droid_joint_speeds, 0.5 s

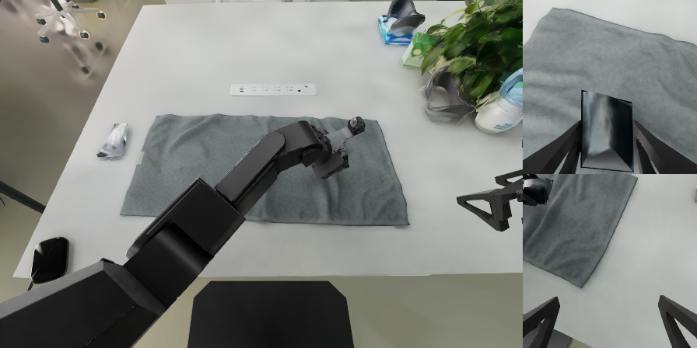R joints 23 42 -26 -114 -54 26 68, 402 -387 162, 52 24 -82, 42 -91 0, 99. L joints 27 4 -41 74 17 -29 -57, 530 -153 68, 23 -60 -76, -94 -35 -1, 50. Torso joints 64. Base. Camera 215 27 557, 49 1 -87, 0 -100 -1

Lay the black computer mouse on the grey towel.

[0.00, 0.00, 0.00, 0.00, 0.00, 0.00, 0.00, 0.01, 0.15, 0.09, -0.14, -0.53, -0.07, -0.15, 0.39, 0.57, 0.000, 0.000, 0.000, 0.000]
